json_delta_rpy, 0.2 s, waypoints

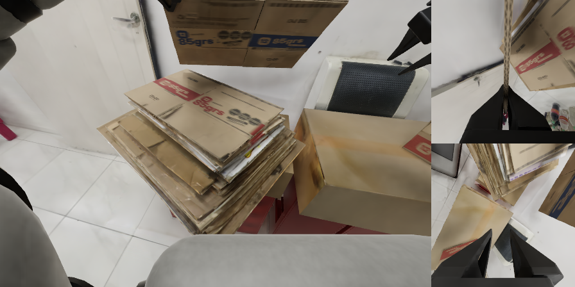R 419 -305 312, 43 17 -89, 82 34 46, 34. L 591 168 378, 66 9 -74, -75 1 -66, 4. Base. Camera 64 60 439, 71 -1 -70, 0 -100 1

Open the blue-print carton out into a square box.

{"right": {"position": {"x": 0.0, "y": 0.0, "z": -0.2}, "grip": 0.38}, "left": {"position": {"x": 0.0, "y": 0.0, "z": -0.2}, "grip": 0.00}, "base": {"forward": 1.3, "left": -9.7, "turn_left": -0.7}}
